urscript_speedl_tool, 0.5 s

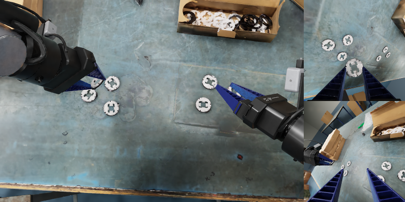R 161 688 240, -63 35 70, 70 65 31, 53. L -120 744 272, 47 88 13, 79 -48 38, 37. Camera 862, 1 96 29, 100 -1 0

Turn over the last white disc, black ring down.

speedl(in_tool([0.049, 0.108, -0.148, -0.18, -0.56, -0.95]), a=5) # right
rq_move(122) # right
speedl(in_tool([0.006, -0.162, 0.025, 0.46, 0.64, 0.63]), a=5) # left
rq_move(255) # left
